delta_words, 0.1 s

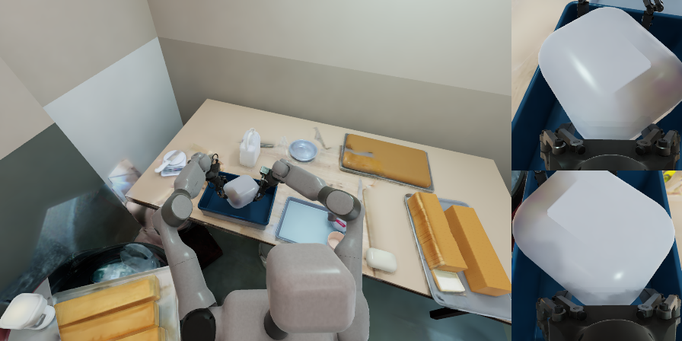R 16 1076 720, -41 90 13, 24 -3 97, 89. L -135 1066 726, 44 90 5, 2 4 -100, 89. Camera 1213, 1 77 64, 100 -2 0

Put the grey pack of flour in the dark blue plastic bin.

R left 37 down 24 away 4 tipaway 1 tipleft 2 L left 7 down 29 away 7 cw 2 tipright 1
